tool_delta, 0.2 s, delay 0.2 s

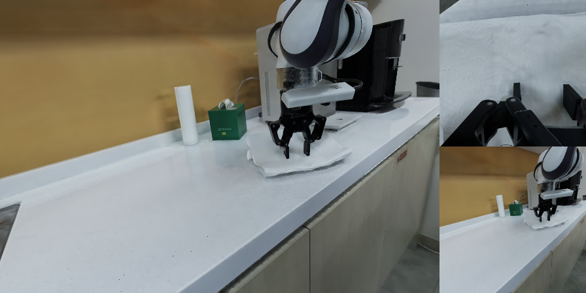R 171 225 529, 0 100 4, -100 0 -7, 46. Camera 242, -4 32 95, 99 14 0

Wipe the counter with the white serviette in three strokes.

R560547513501504500499
